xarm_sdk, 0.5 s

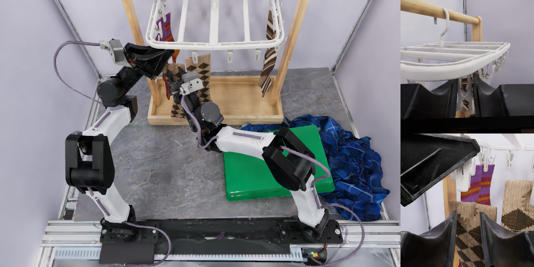R 412 128 366, 79 38 49, 42 -91 2, 28. L 419 139 446, 37 -74 57, -90 -44 1, 18. Camera -172 9 960, 51 5 -86, 1 -100 -5
right.set_servo_cartesian([411.6, 127.7, 366.0, 2.5, -60.9, -157.2])
right.set_gripper_position(285)
left.set_servo_cartesian([418.9, 138.6, 445.9, 1.0, -55.5, 115.1])
left.set_gripper_position(186)

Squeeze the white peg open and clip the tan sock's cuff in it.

right.set_servo_cartesian([411.2, 126.7, 367.9, 2.3, -60.6, -157.2])
right.set_gripper_position(0)
left.set_servo_cartesian([418.9, 138.6, 445.9, 1.4, -55.5, 114.7])
left.set_gripper_position(0)
